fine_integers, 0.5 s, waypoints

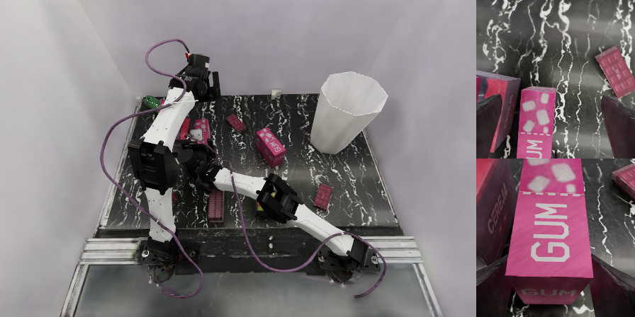R 422 234 79, 98 8 -17, 9 -99 5, 65. L 542 222 233, 74 13 -66, 16 -99 -1, 92. Camera -103 45 850, 51 4 -86, 3 -100 -2
42250,23359,7945,-23842,-1618,-20105,6496,54193,22192,23315,-27790,-2218,-12631,9203

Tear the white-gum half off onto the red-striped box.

42570,23525,8816,-23504,-1269,-20143,1378,54228,22185,23343,-27802,-2212,-12638,9245
